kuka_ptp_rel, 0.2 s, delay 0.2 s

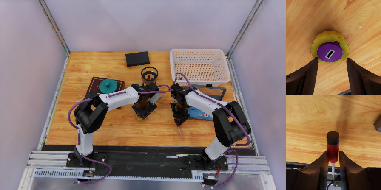R joints 29 94 57 -50 -2 20, 210 -172 43, 2 5 -100, 16 -99 -5, 18. L joints -47 113 80 -47 0 -1, 249 32 41, 11 -13 -98, -72 -69 1, 49. Camera -167 0 976, 50 3 -86, 2 -100 -2

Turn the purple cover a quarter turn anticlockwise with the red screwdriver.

R: PTP_REL {A1 0.08, A2 0.60, A3 -0.37, A4 0.55, A5 0.23, A6 0.23}
R: GRIP(0.0)
L: PTP_REL {A1 -0.05, A2 -0.11, A3 -0.15, A4 0.06, A5 0.10, A6 0.03}
L: GRIP(49.2)
